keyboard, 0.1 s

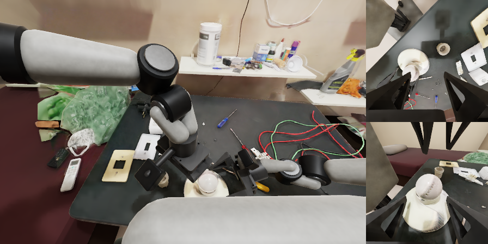R 102 430 174, -94 29 -19, -20 0 98, 88. L 1 350 182, 0 100 -1, -73 1 69, 74. Base. Camera 487, 0 71 70, 100 0 0

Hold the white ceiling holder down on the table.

R> a3 f6 s2 L> d17 f1 s3 e5 z4
